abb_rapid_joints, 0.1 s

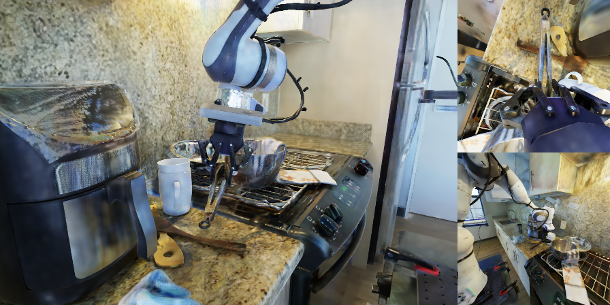R joints 26 22 -31 -120 33 136 36, 590 -4 94, 6 21 -98, 90 42 14, 38. Camera 220 542 335, 52 -82 -25, -84 -54 0
MoveAbsJ [26.3,21.6,-31.3,-119.9,33.3,136.3,36.0], vmax, fine, tool0;
g_MoveTo 37.6;

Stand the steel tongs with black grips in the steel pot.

MoveAbsJ [26.7,20.6,-31.8,-120.4,32.7,135.7,36.7], vmax, fine, tool0;
g_MoveTo 0.5;
